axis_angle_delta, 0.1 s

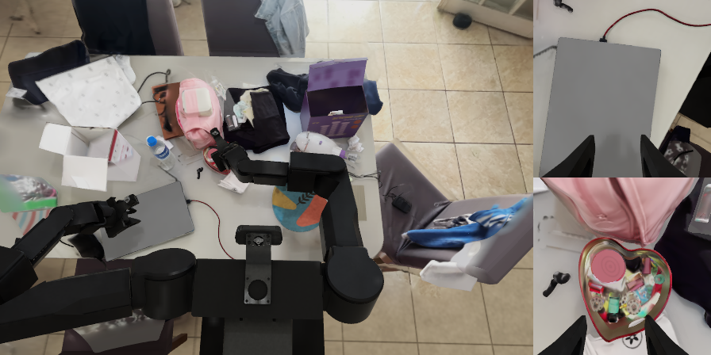R 447 149 117, 41 36 -84, 60 -80 -6, 46. L 195 396 211, 21 -38 -90, -87 -49 1, 34. Camera 2 -17 1172, 32 0 -95, 2 -100 0

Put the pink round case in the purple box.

right position: 1.1 0.9 -1.0; rotation: 0.43 -0.33 -0.84 2.1; gripper: 4.6
left position: 0.0 0.0 0.0; rotation: -0.62 -0.77 -0.14 0.1; gripper: 3.4
